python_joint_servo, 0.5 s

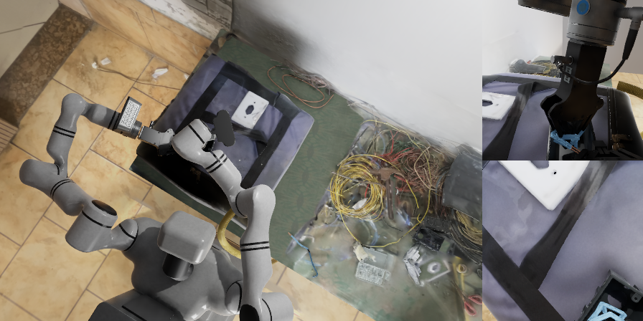R joints 115 113 -94 -41 -122 -99 297, 327 159 394, 13 19 -97, -72 -65 -23, 3. L joints -9 -71 81 80 55 93 -101, 287 189 416, 15 -88 -45, -99 -17 1, 1. Camera 124 -112 1520, 19 11 -98, 46 -89 -1
right.servo_j([2.001, 1.977, -1.649, -0.714, -2.130, -1.731, 5.175])
right.gripper.move(0.003)
left.servo_j([-0.160, -1.243, 1.411, 1.400, 0.965, 1.624, -1.756])
left.gripper.move(0.001)

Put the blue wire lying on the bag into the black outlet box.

right.servo_j([1.985, 1.983, -1.648, -0.735, -2.144, -1.743, 5.223])
right.gripper.move(0.018)
left.servo_j([-0.161, -1.243, 1.411, 1.400, 0.966, 1.623, -1.757])
left.gripper.move(0.000)
